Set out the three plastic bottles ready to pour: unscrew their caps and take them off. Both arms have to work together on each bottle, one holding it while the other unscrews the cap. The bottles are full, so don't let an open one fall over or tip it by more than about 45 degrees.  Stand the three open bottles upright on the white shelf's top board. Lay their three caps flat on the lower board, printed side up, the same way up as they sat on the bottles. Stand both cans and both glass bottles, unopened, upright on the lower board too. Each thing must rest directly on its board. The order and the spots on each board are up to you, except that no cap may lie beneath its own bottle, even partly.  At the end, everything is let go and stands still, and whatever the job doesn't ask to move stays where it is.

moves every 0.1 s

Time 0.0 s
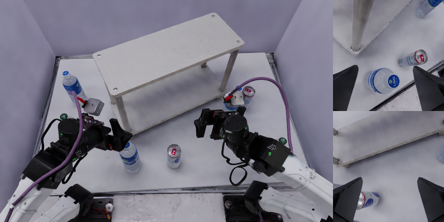C558 R534678350471539587595524521088 L460677341554541573583462460088

R507504498499497498500 L501500501500498500500
R515508496498494496500 L501499502500496501500
R525510495497492494500 L503499502499494501500
R529508493498490494500 L506498501499494501500
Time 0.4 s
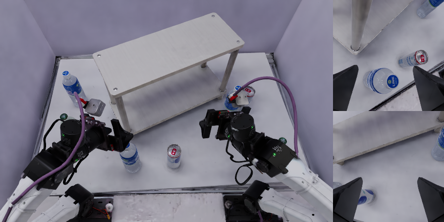C558 R538680350471541586595523521088 L461678340553542574584463461088

R529508492498488493500 L507496502499492501500
R528510491498487493500 L508493503500491501500
R527511491498487493500 L509489504500489500500
R526511491498486494500 L510486504501487500500
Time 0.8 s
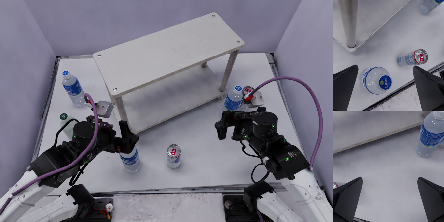C558 R553682350472545585596518522088 L466679339549546574587465465088

R524509491499486494500 L513486504501486500500
R522507491500485495500 L515486502501485500500
R519507491501485495500 L519488502501483501500
R519506491501485495500 L521488501502482501500
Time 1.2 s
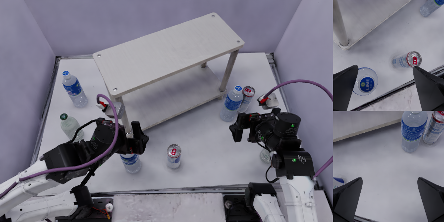C558 R566684348473547584596514524088 L474678337542549576590468471088

R519506491502485495500 L525493500503481502500
R521505491502486495500 L527497498504480502500
R522504492502488496500 L527503497507480503500
R522501492504489496500 L526508496509481503500
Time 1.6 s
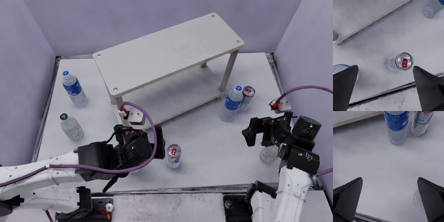C558 R576688347474550582596511524088 L485681334532551580594473479088

R513495494505489497500 L516506499509484502500
R516491494507492496500 L513506498511486502500
R521489494508494496500 L514506497513487503500
R519489495508496497500 L512505497512490503500
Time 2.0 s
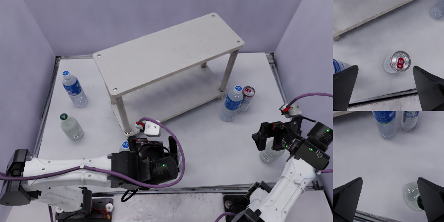C558 R587691344476551583597508523088 L494690330519547586598483488088

R522491492508500498500 L513510496512491506500
R520492490508501498500 L509507498512491506500
R517490491508501498500 L508502500511492504500
R514491490508501498500 L508504498511493505500
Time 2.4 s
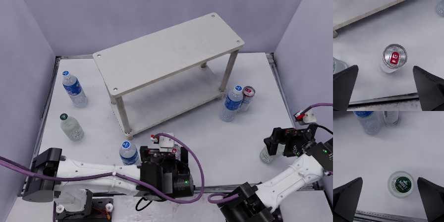C558 R596693339484550585599506515088 L499697328511543590599490492088

R509492490508500498500 L506501500511493505500
R507491491508500498500 L506497500510494504500
R505491492508500498500 L505498500510495505500
R500491494508498499500 L501496500509496505500
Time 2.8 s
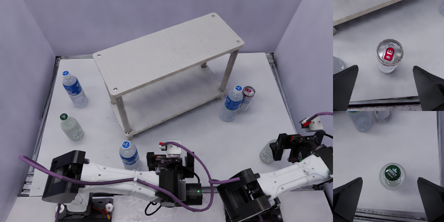C558 R601694335490548587599503510088 L503700326505539592600494497088

R499491495508499499500 L502494501509496504500
R499491496508499500500 L501494501509497504500
R496489500507498500500 L499491502508498504500
R496490500507498501500 L499491502508499504500
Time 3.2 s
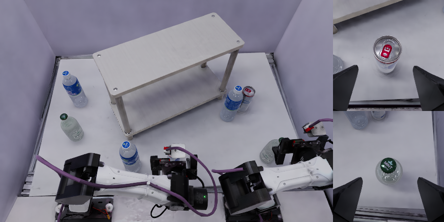C558 R603695333492547588600502509088 L504702326501537593600496500088

R496490500507499500500 L500490502508499504500
R498491498507500501500 L502492501508499505500
R498491498507500501500 L503493501508499505500
R496491501507499502500 L501492501507499504500
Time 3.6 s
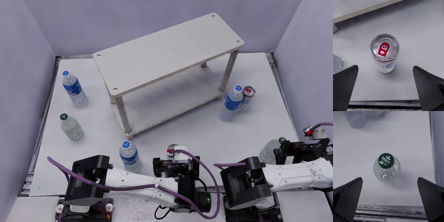C558 R604695331494547588600500507088 L505704325499535594600498502088

R495490503507498502500 L498489502506500504500
R494489505507498502500 L497487503506501503500
R494488505507499502500 L498487503506501503500
R494488505506499502500 L498487503506501503500
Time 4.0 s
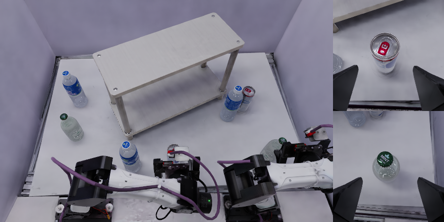C558 R604696330493546589600500508088 L505704325498534594600498503088

R495488505506499502500 L498487503506501503500
R496489505505500502500 L498489502505501503500
R498491504504500501500 L498494502503501503500
R500493502 L499497501502501502500
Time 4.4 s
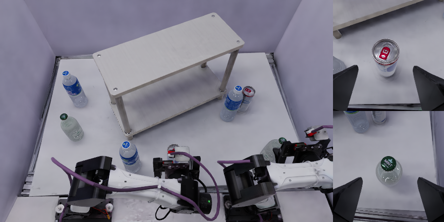C558 R603694331491542591600502509088 L505701326498530595600500502088

R500496501
hold
hold
hold
L500502499
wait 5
R503513500499501499500 L502510501
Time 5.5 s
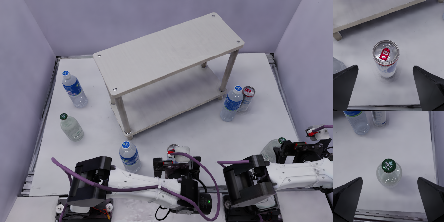C558 R603693332492540591600501509088 L505700326498529596600500502088

R506525502500501497500 L504518503499500498500
R507539503 L504527505
R507547505 L502533508
R505547508 L501535510
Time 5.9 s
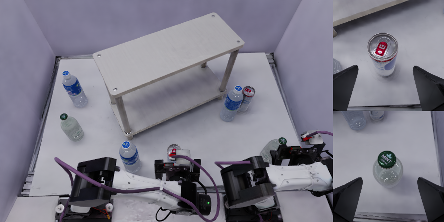C558 R603703332493540591600502507088 L506707326500530596600500500088

R504546510500500498500 L500535513
R503543511 L499534516
R504539511499501498500 L500531516500499498500
R506528508 L502523513
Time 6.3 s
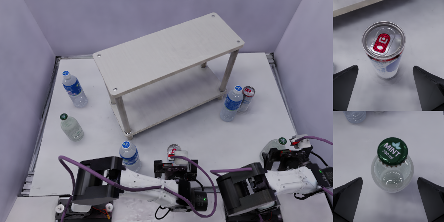C558 R601715336490539591600503509088 L505717330499530595600501500088

R507524508498502498500 L502518512
R507522507498502498500 L501515512
R503524507498502499500 L499514512500499499500
R504519504498502498500 L499510510
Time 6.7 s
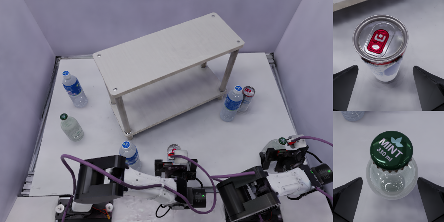C558 R601719338490539592600503509088 L505721332500530595600501500088

R505516503498502498500 L499509509
R505515503498502497500 L498509508
R502517503497501498500 L496510509
R501518503497501499500 L496509509
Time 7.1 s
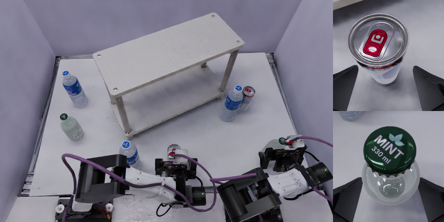C558 R601722339491539592600502509088 L505723333500530595600501500088

R502517503497502499500 L497510509
R503517503497502499500 L497510509
R502516503497502499500 L497509509
R503513501497502499500 L497507507
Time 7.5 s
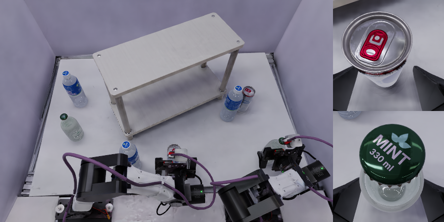C558 R601724341491539592600502509088 L505725335500530595600501500088

R503511500498502498500 L497505506
R503510499498502499500 L497504504
R502511498497502499500 L496504504
R501511498497502499500 L496504504
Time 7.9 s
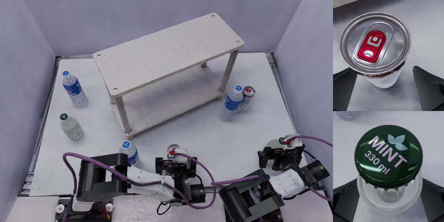C558 R601724341491539592600501509088 L506725335500530595600501500088

R501510498497502499500 L496504504
R501509498 L496504503
R501505499 L498502502
R502502500
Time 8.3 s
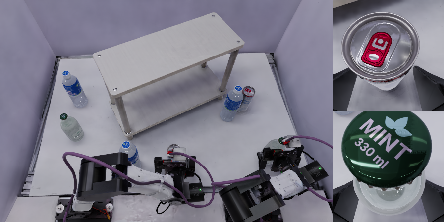C558 R602726340493541591600501507088 L505726336499530595600501501088

hold
hold
hold
hold
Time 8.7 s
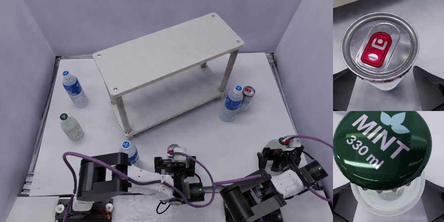C558 R602727340493541591600501507088 L505725336499530595600501501088

hold
hold
R499500500500499500460 L500501500500500501460
R499500500500499500460 L500501500500500501460
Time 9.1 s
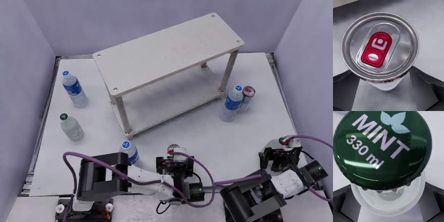C558 R602727340493541591600502507077 L505726336499530595600501501076

R499500500500499500460 L500500500500500500460
R499499500500499500460 L500500500500500500460
R500499500500500500460 L500500500500500500460
R500499500500500500460 L500500500500500500460
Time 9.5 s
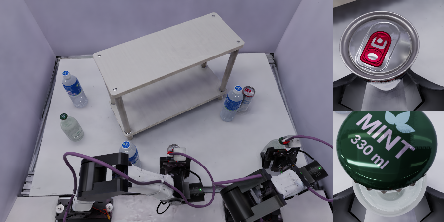C558 R602727340493541591600502507061 L505726336499530595600501501052

R500492503503498499490 L500494501502500500490
R499486506506497499490 L500489503504500499490
R500472508506497499490 L500483503504499500490
R501459510507497498490 L500477504505499500490
R494455522507493497490 L499469505505499499490
R492453533507490494490 L500462506505498498490
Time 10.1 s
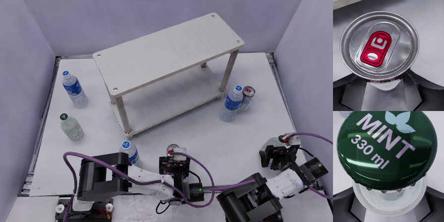C558 R599723342488542590599504511061 L503725336498530595600504501052

R483459540507487495490 L499459511504496497490
R481463541507489496490 L500456515504493495490
R491464537509494495490 L501460515504493494490
R492460538510495494490 L498463517504492494490
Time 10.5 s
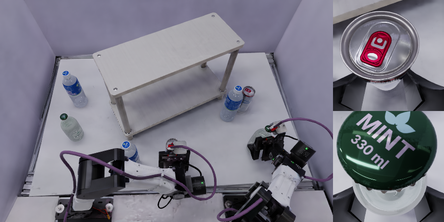C558 R588722348473545585596508526061 L502721339493530595600506506052

R491457541512495493490 L496467519504491495490
R490454542512495493490 L496469519503491495490
R486451544514495493490 L496470521503490495490
R486448546515498494490 L495473521503490496490
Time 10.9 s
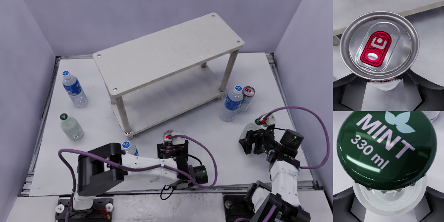C558 R579721354465549580593510535061 L500715345483530594599504516052

R485448547516498494490 L494476519503491497490
R482446548516500495490 L494477520503491498490
R481444550517501496490 L494476520502491498490
R490445545519503496490 L498478515503493497490
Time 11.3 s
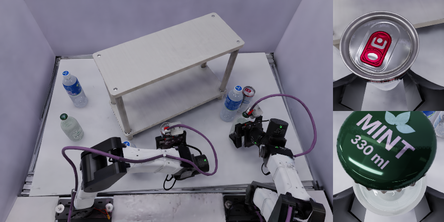C558 R569720360460553575591510541061 L497712352474531592596504526052

R489443546520504497490 L498478515503493497490
R485443547520505498490 L498479513503494498490
R488444545520504498490 L500481510503495498490
R480441547522502500490 L498480512503495498490
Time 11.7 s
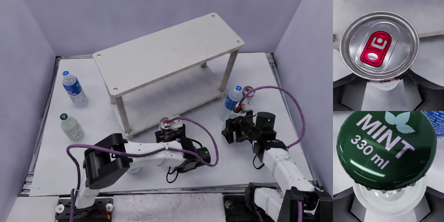C558 R562719363460556573590508543061 L496710355469531590595503532052

R491442543523505501490 L499482508503496498490
R483441547522504501490 L499480511503495498490
R486441543523503502490 L501481509503497498490
R492440542523504502490 L501483506503498498490
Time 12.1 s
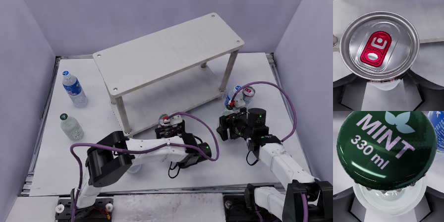C558 R557719366461557572590507543061 L496709357465532588593503536052

R498440539524505503490 L501484504504499498490
R486440542523503503490 L501482506504498498490
R484440541523502503490 L502482507504498498490
R486440540523501503490 L502483507504498498490
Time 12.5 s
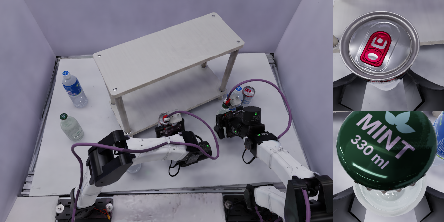C558 R554719367461558571590506544061 L495708358463532587593503538052

R483439542524502504490 L500483508504497498490
R488440541524503504490 L501483506504498498490
R488441540523503505490 L502483505504499498490
R484439541523502506490 L501482506503498498490
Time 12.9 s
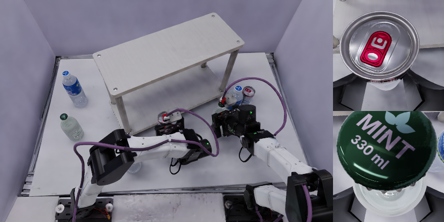C558 R552719369461559571589505544061 L495708359462532587592504539052

R488439540523503506490 L502483505503499498490
R488439540524503506490 L502483505504499498490
R485439540524502506490 L501484506504499498490
R488440539523503506490 L501484505504499498490
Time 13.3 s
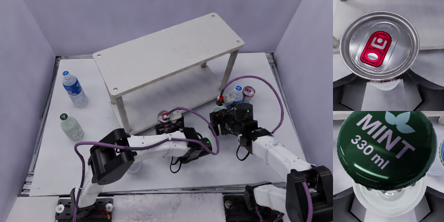C558 R549718370462559571589504545061 L495708360461532586591503540052

R483440540523502506490 L501483506504498498490
R486439539523503507490 L502483505504499498490
R489439538524503507490 L502484504503499498490
R487439539523503507490 L501484505503499499490
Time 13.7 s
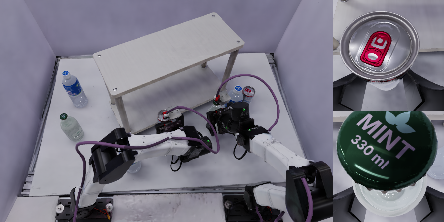C558 R547718370461560570589504546061 L495707361460532586591503542052

R488440539523503507490 L501484504503499499490
R485440539523503508490 L501483506504499498490
R487440538523503508490 L501484504504499498490
R486439538523503508490 L501483505504499498490
